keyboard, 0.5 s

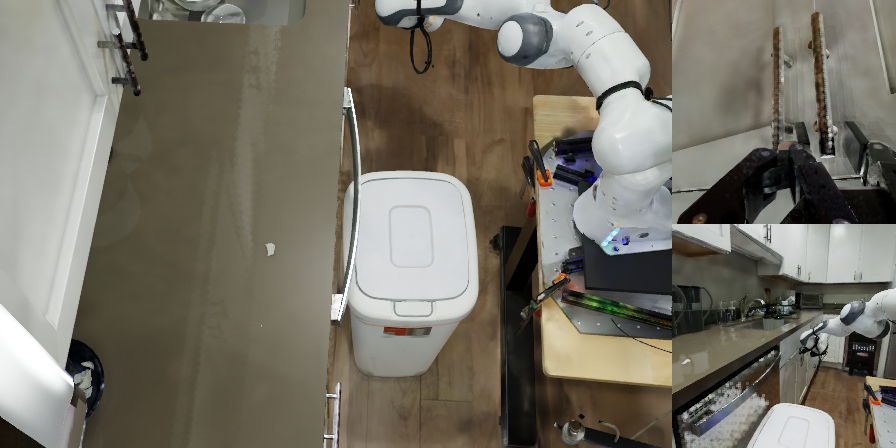R 76 1638 1545, -56 68 48, -66 0 -75, 32. Camera 1403, 1 89 45, 100 -1 0

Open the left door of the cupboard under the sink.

> a1 x13
